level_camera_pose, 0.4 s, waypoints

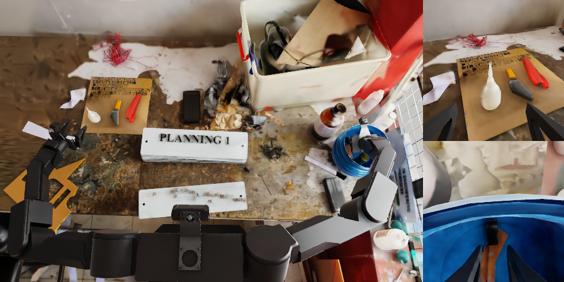R 618 1178 464, -3 89 45, 99 -2 11, 26. L -534 1111 502, 36 25 90, 93 0 -37, 75. Camera 1234, 1 93 37, 100 -1 0
R654795366497589545599498511026 L366778376536525590593500463075

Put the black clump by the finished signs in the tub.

R651765353497590544599498512027
